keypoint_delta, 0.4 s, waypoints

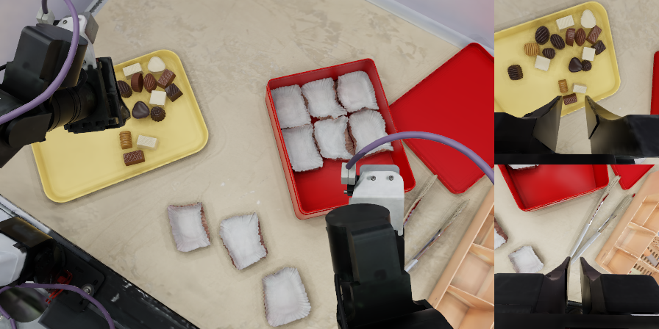R 163 588 33, 27 83 49, 96 -28 -7, 13. L -218 638 264, 14 84 53, 98 -19 4, 36. Camera 751, 0 96 27, 100 0 0

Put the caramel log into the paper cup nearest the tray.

R563477524455478537467489537 L511533511468517491477508478
